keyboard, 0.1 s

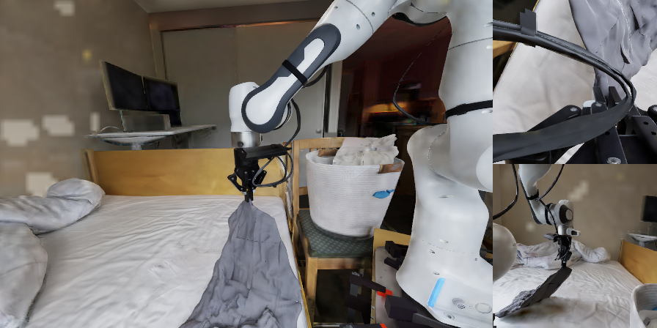R -3 263 603, 2 100 0, -89 1 -45, 9. Camera 558, -1 24 97, 100 4 0

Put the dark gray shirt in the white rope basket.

> d2 r28 s1 x8
